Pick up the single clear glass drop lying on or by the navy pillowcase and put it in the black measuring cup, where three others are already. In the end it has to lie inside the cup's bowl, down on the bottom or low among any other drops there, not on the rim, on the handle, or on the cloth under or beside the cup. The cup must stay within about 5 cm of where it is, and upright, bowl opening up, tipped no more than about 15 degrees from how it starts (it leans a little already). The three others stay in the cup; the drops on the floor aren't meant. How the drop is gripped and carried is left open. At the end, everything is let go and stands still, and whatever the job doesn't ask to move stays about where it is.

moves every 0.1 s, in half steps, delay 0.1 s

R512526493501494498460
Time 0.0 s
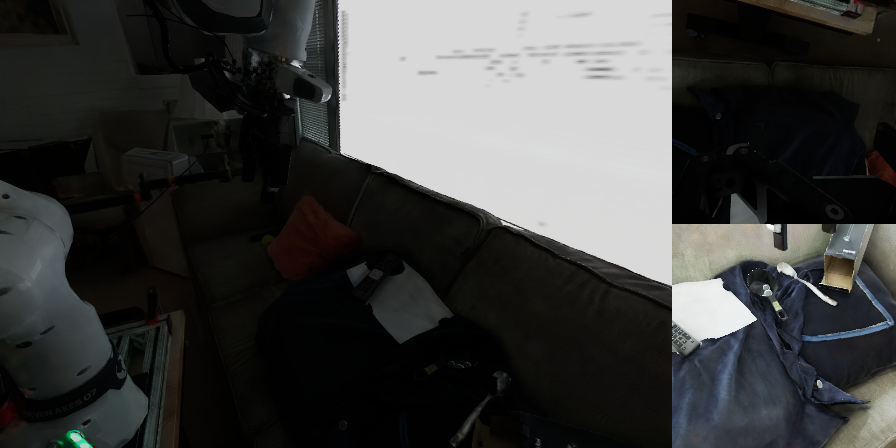C527 R460551386476597500446486583087e372473328

R525552485502488496460
R536576480503482495460
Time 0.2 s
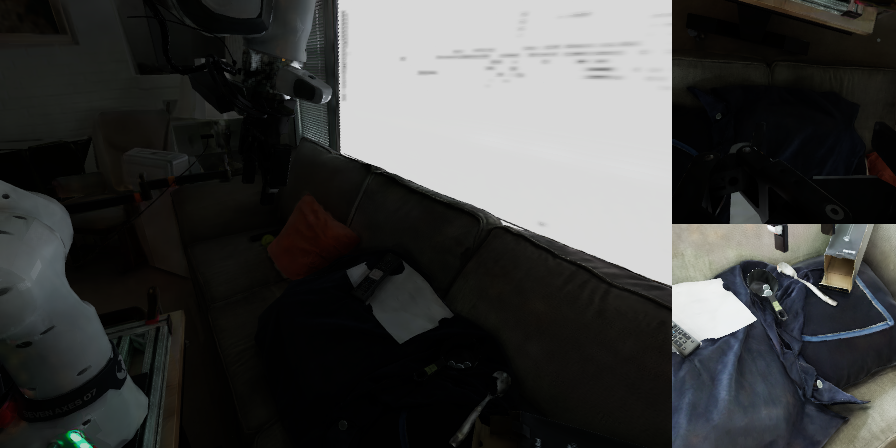C527 R461552385476597500445486583079e373473328

R544588473502480492460
R545592471502478492465
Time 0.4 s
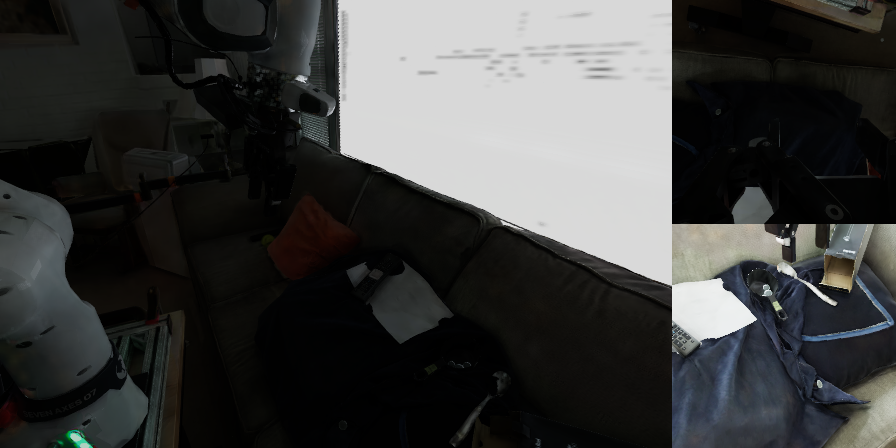C527 R463558384477597500442486581059e374472328

R536570475501482494475
R536568475501482494484
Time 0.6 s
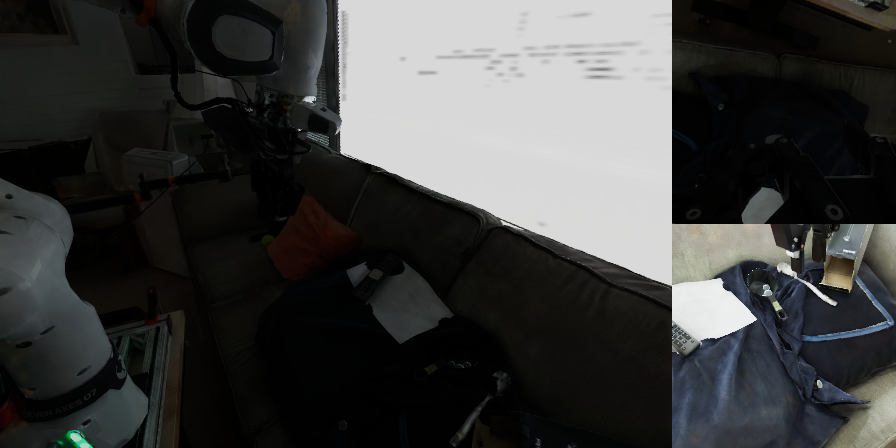C527 R466565383478598500439486578039e376472329

R541570475502480492494
R544580473503478490500
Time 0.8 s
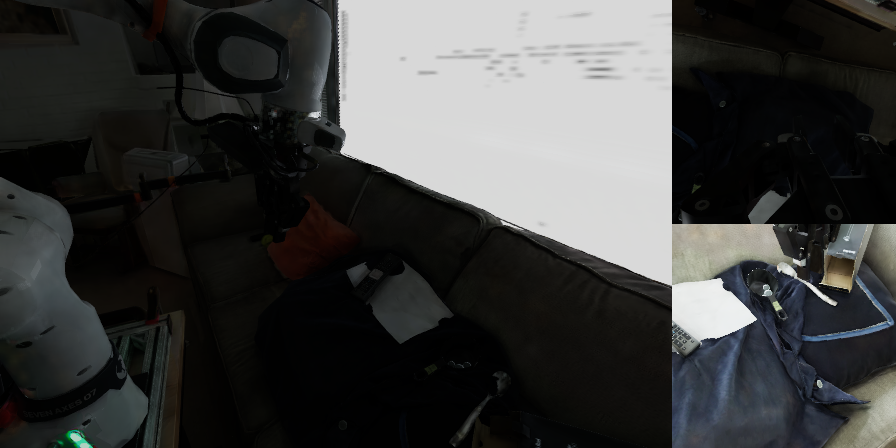C527 R468569382479598500436487576029e378471330

R536566475502482492500
R535570475501480494500
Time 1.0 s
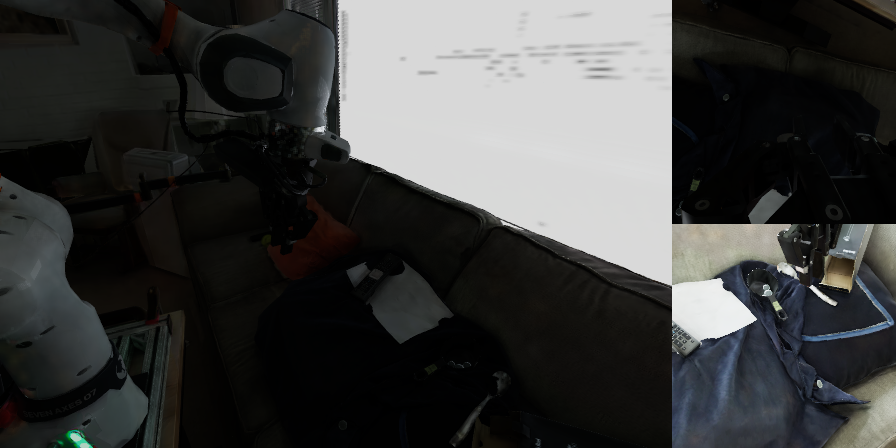C527 R471575380481598500432487573028e380470331

R538574476502480492500
R542582474502478492500
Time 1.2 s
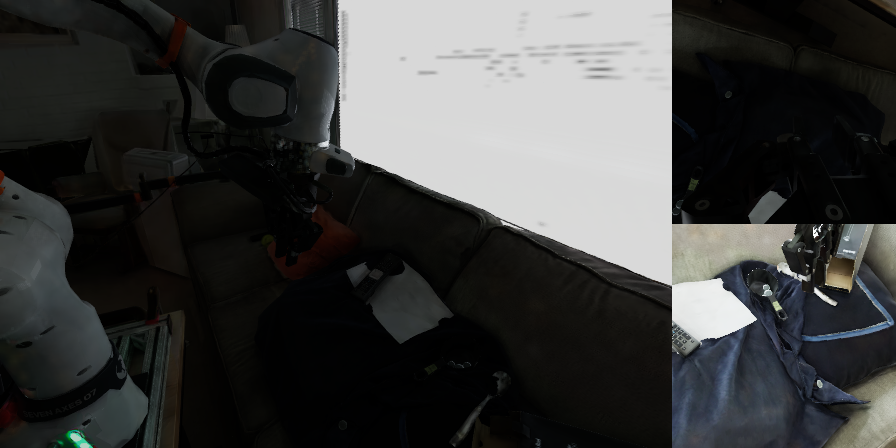C527 R473580379483599500429488570028e383470332

R534568476501482494500
R536572475501480494500
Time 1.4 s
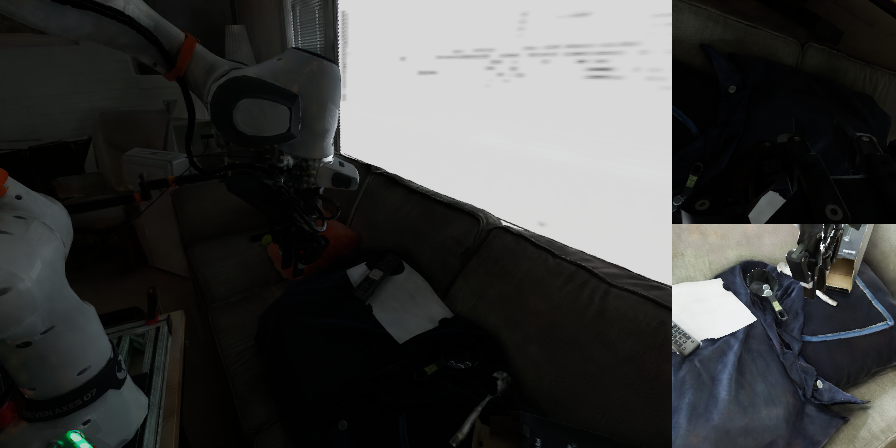C527 R475584378484599500427488567028e385469333

R539574475502480492500
R542584474502478492500
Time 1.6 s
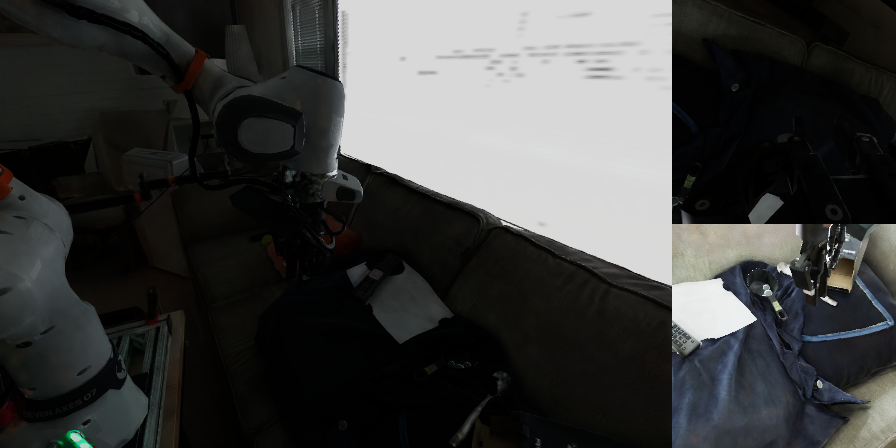C527 R477591377486599500424489564028e389469335

R534568476501482494500
R534572476501480494500
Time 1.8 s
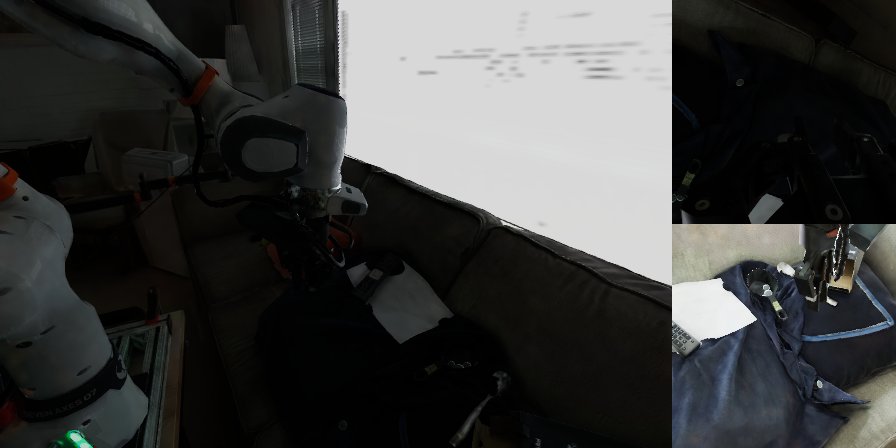C527 R479597375487599500421490560028e393469336

R538576476502478492500
R541586475502478492500
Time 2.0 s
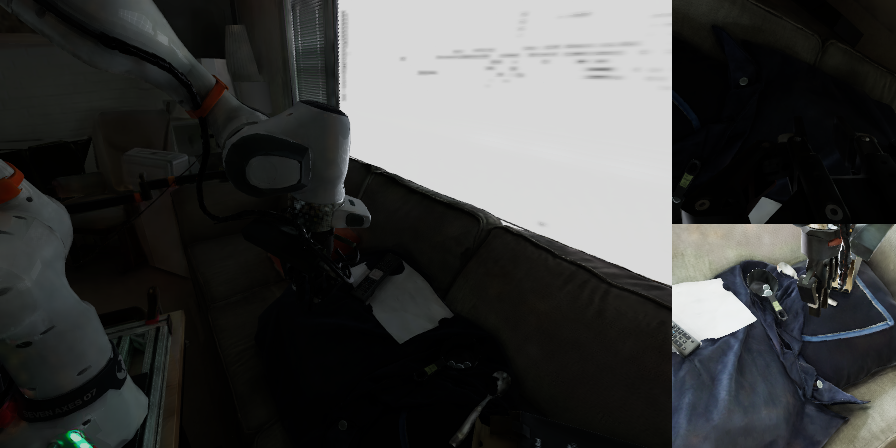C527 R481602374489599500418490557028e397469338

R533572478501482494500
R532576480501482494500
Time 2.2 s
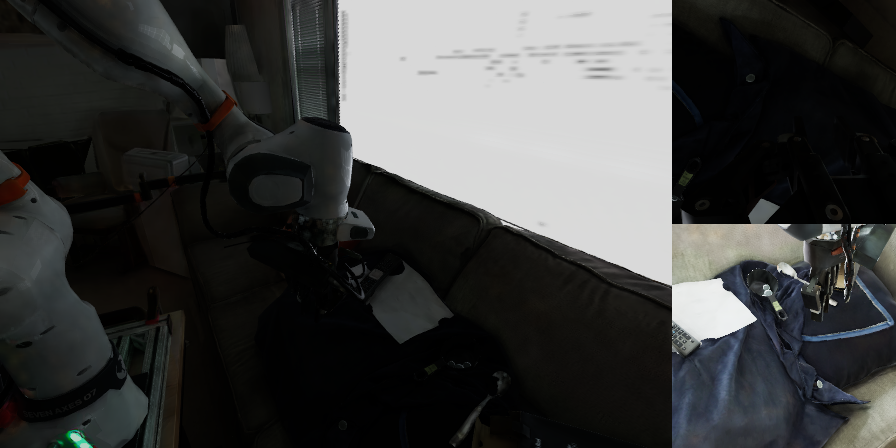C527 R484607373491600500416492553028e402469340

R535578484504480493500
R537588484504478493500
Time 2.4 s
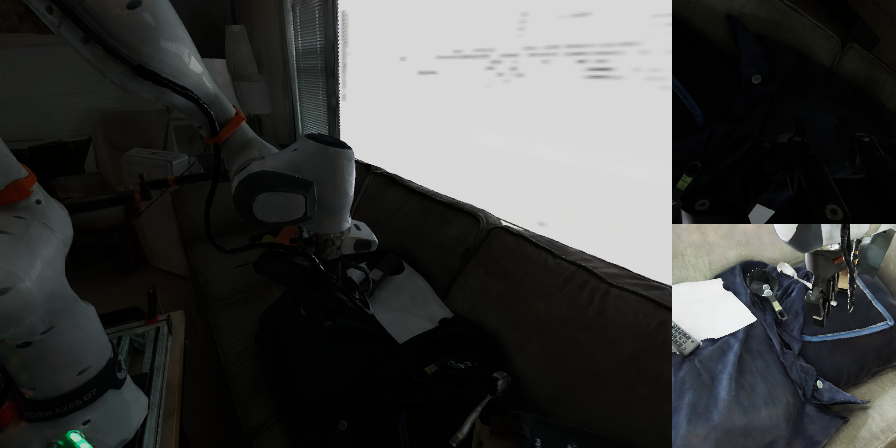C527 R486613371492600500413493549028e407470343

R528572487503484495500
R528576487503484495500
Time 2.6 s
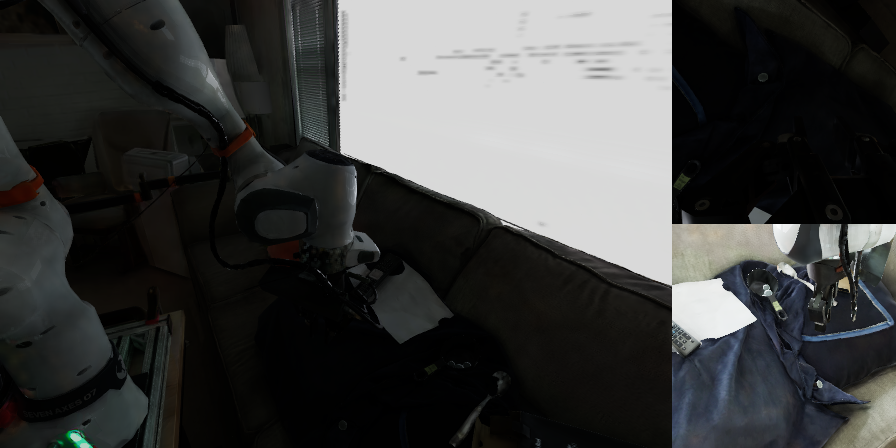C527 R488619370494600500411494545028e412471345

R532580489504482493500
R537588487505480494500
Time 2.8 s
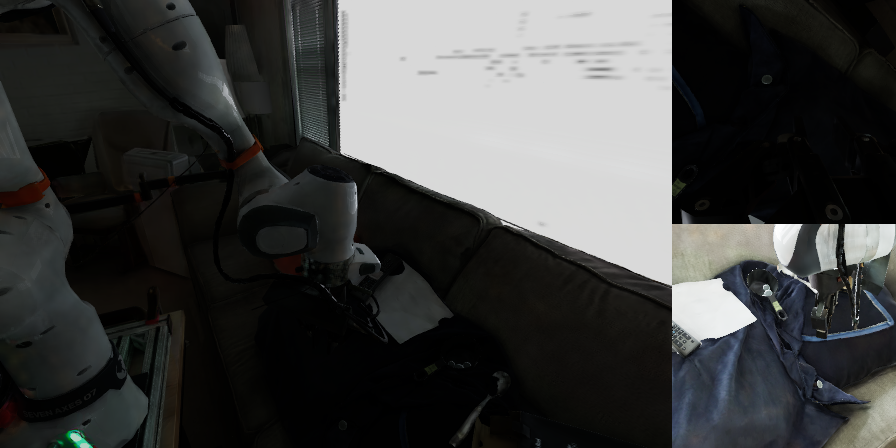C527 R489624369495600500409495542028e418472348

R534574490503484495500
R536578491503484495500
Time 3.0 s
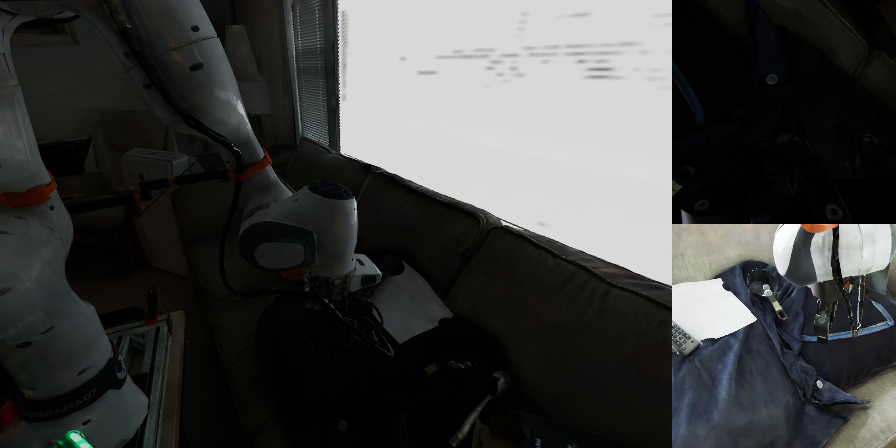C527 R490630368496600501407496538028e423474351

R537584493504482493500
R539592492504480491500
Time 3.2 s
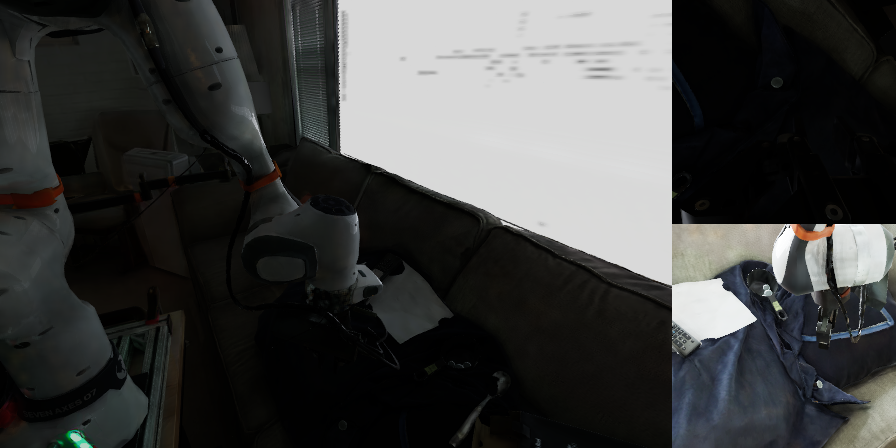C527 R491635367497600501406497534028e428477353

R533578492503484495500
R530582493502488496500
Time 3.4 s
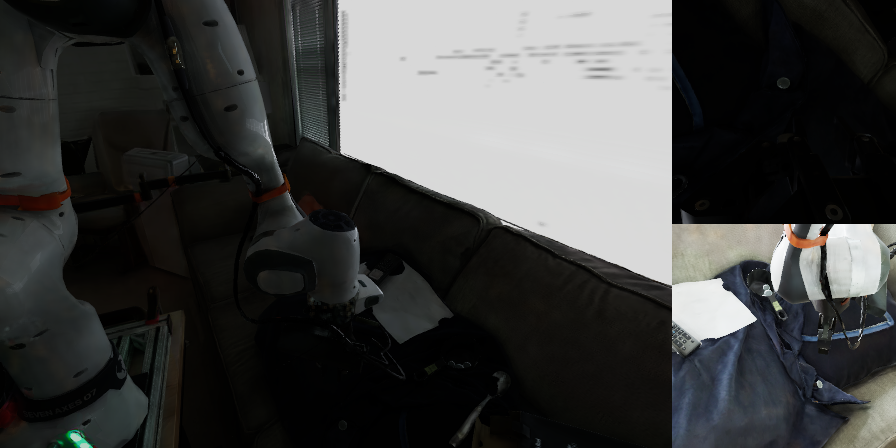C527 R493641367499600502405499530028e434480355

R530584497504492497500
R531584500504494497500
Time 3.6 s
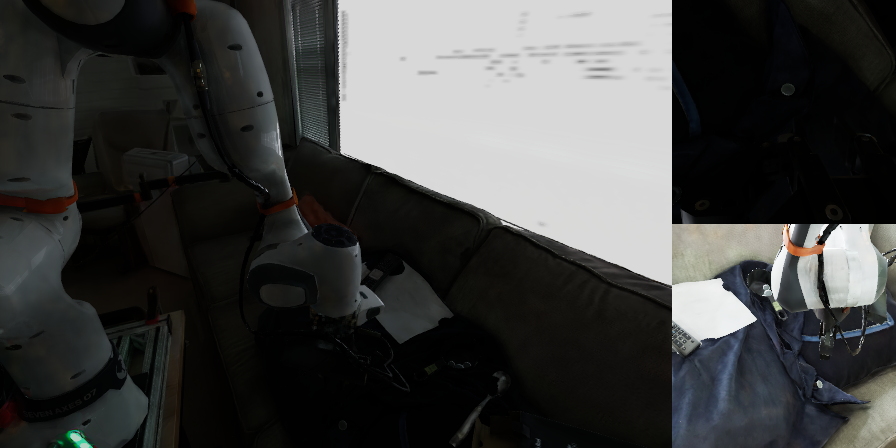C527 R494647366499600502404499527028e440484356

R530580499504496497500
R525556499
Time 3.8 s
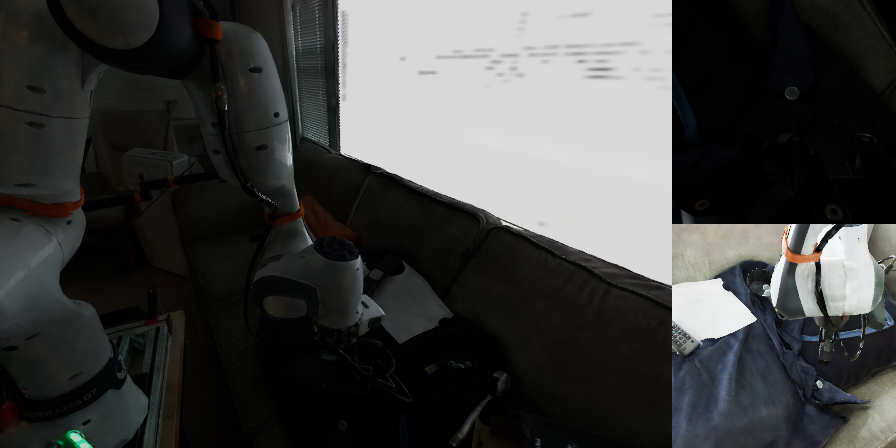C527 R495652366499600502403499526028e446488356

R521548502
R521540503
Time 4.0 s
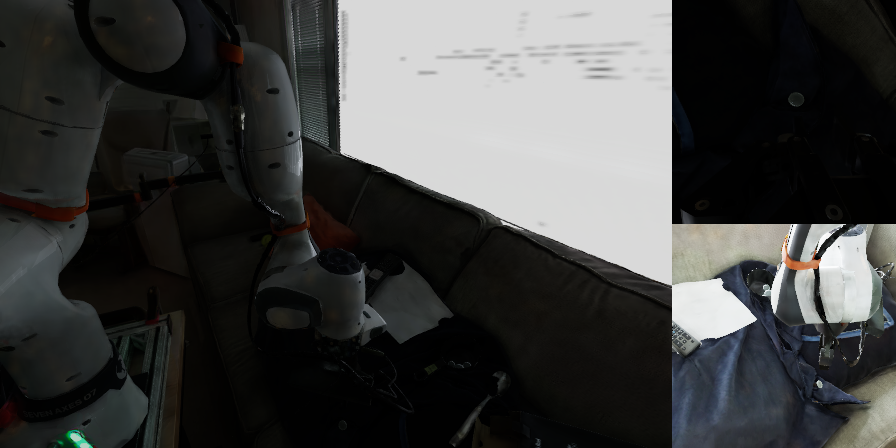C527 R495656365499600502403499526028e449491355

R519534502
R519532502
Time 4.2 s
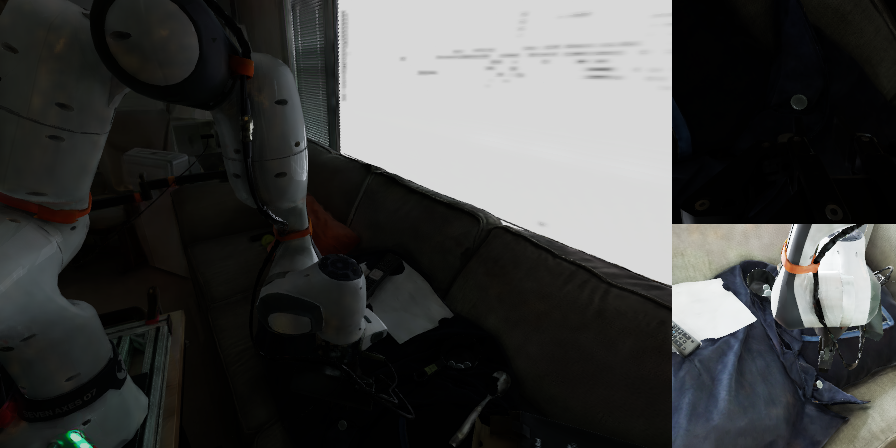C527 R496659365499600503403499526028e452494355

R517528502
R517526502
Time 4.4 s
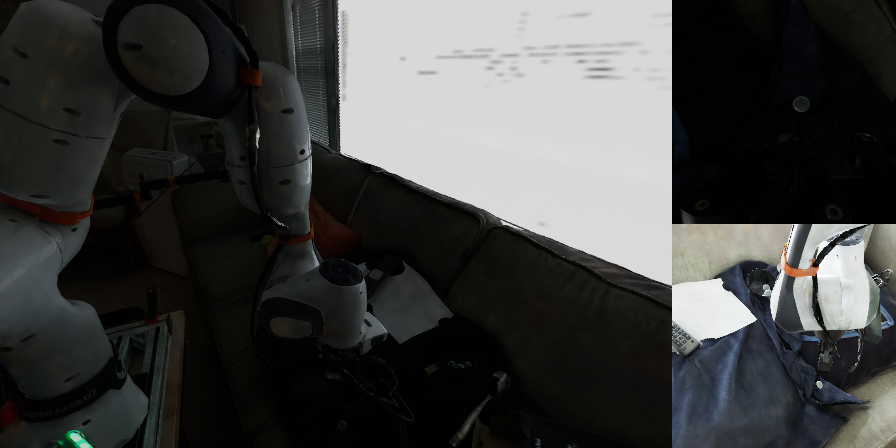C527 R496662365499600503403499526028e454496355

R515524501
R515524501
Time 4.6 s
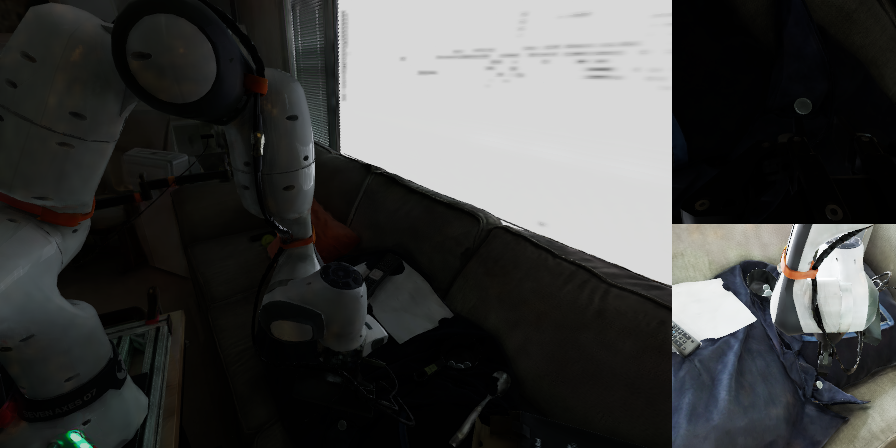C527 R496663366499600503403499526028e455497356

R515522501
R515516501
